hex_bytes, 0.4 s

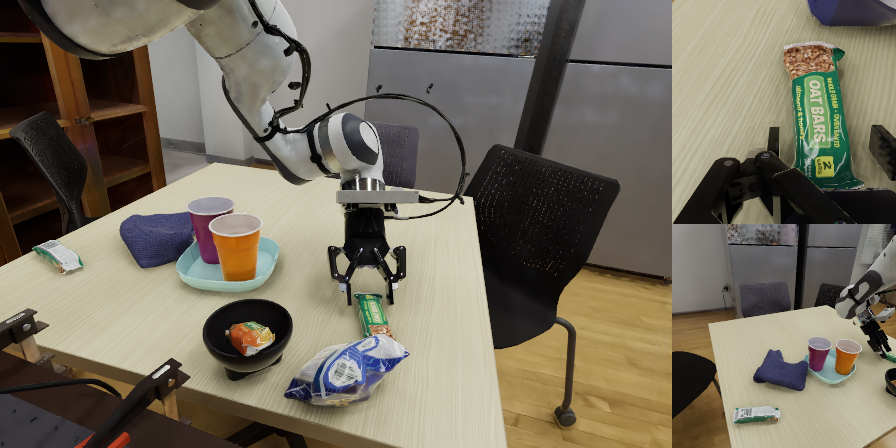R 76 399 536, 7 69 -72, -99 0 -10, 68. Camera 421, 2 43 90, 100 -5 0

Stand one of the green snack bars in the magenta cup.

7FA7FD8107F38057FDBAC
